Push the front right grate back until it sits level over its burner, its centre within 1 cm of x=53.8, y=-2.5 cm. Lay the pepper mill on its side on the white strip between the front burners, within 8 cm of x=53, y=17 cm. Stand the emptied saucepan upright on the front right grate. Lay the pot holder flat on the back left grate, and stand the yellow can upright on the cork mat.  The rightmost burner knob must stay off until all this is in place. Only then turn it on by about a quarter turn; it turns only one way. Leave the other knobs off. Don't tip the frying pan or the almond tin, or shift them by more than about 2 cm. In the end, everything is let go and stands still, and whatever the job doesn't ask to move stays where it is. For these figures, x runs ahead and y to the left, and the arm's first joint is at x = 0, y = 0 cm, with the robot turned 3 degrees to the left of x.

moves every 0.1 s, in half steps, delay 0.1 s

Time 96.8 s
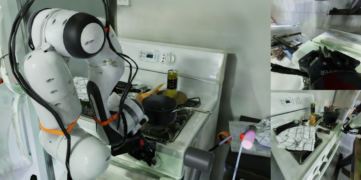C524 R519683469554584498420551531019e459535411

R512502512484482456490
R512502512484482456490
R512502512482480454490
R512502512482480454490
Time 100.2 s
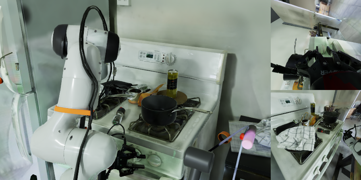C524 R510679468599511506490598483042e462553458

R473456483494502501500
R478468486491502502500
R482484487491502504500
R482498487489502506500
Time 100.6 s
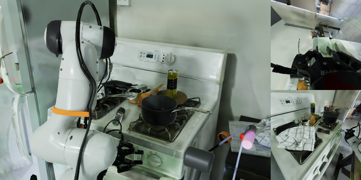C524 R509673468599509506492599485042e459549453

R482506487489504506500
R480510488489504506500
R483508491491502504500
R489506496493500503500
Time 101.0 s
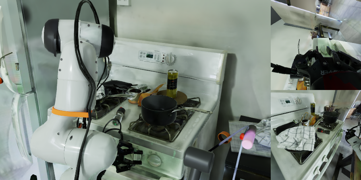C524 R507672467599511505490598483042e459547451

R494502499
hold
hold
hold
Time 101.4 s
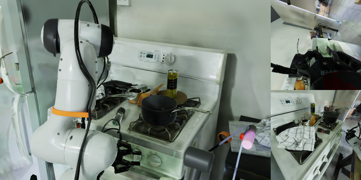C524 R506673466599512504489597480042e458547451

hold
hold
hold
hold
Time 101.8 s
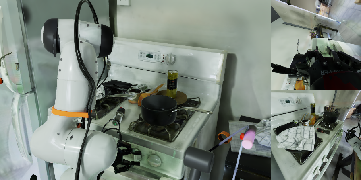C524 R506673466599512504489597480042e458547451

hold
hold
hold
hold
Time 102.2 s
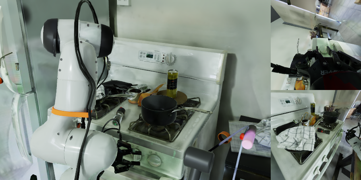C524 R506673466599512504489597480042e458547451

hold
hold
hold
hold
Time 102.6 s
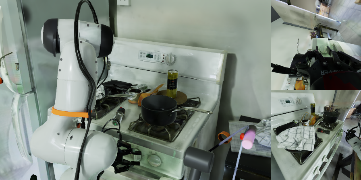C524 R506673466599512504489597480042e458547451

done
